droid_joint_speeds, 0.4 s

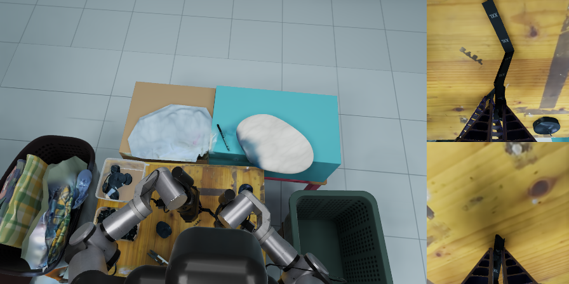R joints -28 -17 39 -96 -26 86 74, 308 -34 13, 6 12 -99, -90 44 0, 11. L joints -36 29 -37 -100 50 87 -51, 328 43 78, 1 -26 -96, 100 1 1, 11. Camera 45 -21 1286, 42 2 -91, 6 -100 0

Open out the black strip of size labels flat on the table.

[-0.08, -0.31, -0.08, -0.15, -0.34, 0.13, -0.46, 1.00, 0.00, 0.00, 0.00, 0.00, 0.00, 0.00, 0.00, 1.00]
